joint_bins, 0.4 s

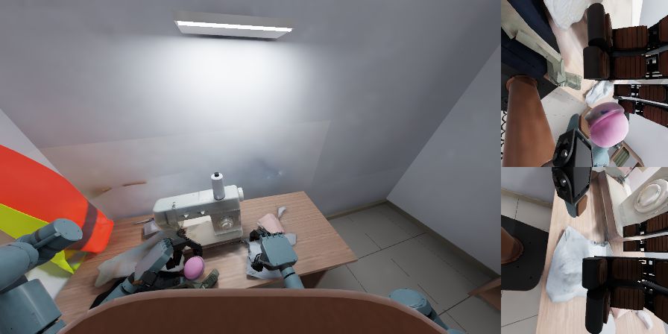R joints 126 -86 -23 84 -57 -85 -54, 333 -20 108, -5 39 -92, -99 11 10, 81, tips -74 -62 116, -96 -155 118, -73 -168 115, -14 -82 62, 5 -92 52. L joints -140 -61 54 106 85 -98 22, 265 209 171, -15 -64 -76, 95 -30 6, 58, tips -68 70 109, -85 145 115, -57 146 113, -12 82 59, 8 92 53. Torso joints 136. Base. Camera 54 0 711, 84 0 -55, 0 -100 -1

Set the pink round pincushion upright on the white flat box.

128 128 128 128 128 128 128 147 128 128 128 128 128 128 128 128 128 128 128 128 128 128 128 114 203 146 160 106 80 98 97 128 128 128 128 128 128 128 128 128 128 128 128 128 128 128 128 128 128 128
